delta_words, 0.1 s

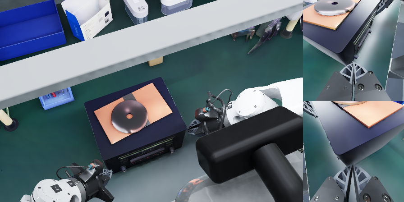R 125 860 369, -62 78 9, 14 -1 99, 0. L -125 853 232, 40 77 50, 78 0 -62, 0. Camera 951, 0 87 49, 100 0 0

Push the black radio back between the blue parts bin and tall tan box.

R right 3 down 6 near 17 cw 1 L right 3 down 8 away 1 ccw 2 open 1
